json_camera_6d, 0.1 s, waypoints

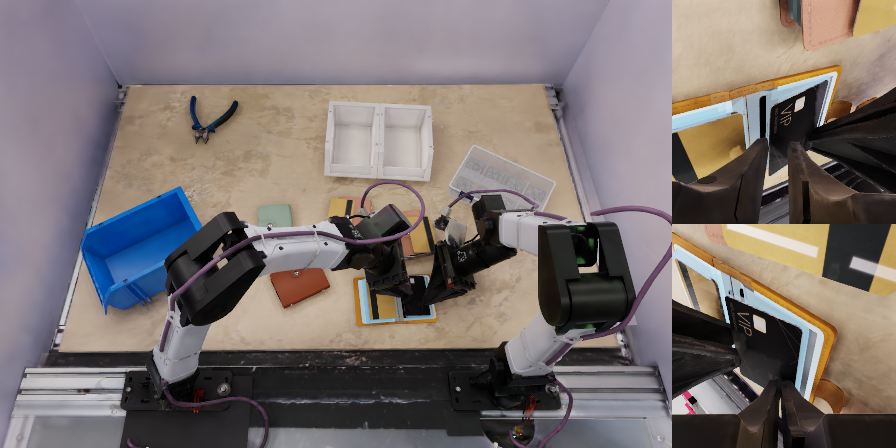R 187 146 988, -68 43 59, 72 25 65, 0. L 134 129 986, 48 31 82, 86 -33 -39, 15. Camera 959, 0 -48 -88
{"right": {"position": [0.187, 0.146, 0.988], "rotation": [-0.127, -0.867, 0.481, 0.721, 0.253, 0.646], "gripper": 0.000}, "left": {"position": [0.134, 0.129, 0.986], "rotation": [-0.151, -0.894, 0.421, 0.863, -0.327, -0.386], "gripper": 0.015}}

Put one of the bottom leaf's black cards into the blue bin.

{"right": {"position": [0.190, 0.150, 0.990], "rotation": [-0.127, -0.867, 0.483, 0.743, 0.239, 0.625], "gripper": 0.000}, "left": {"position": [0.136, 0.130, 0.982], "rotation": [-0.149, -0.893, 0.425, 0.855, -0.333, -0.398], "gripper": 0.015}}
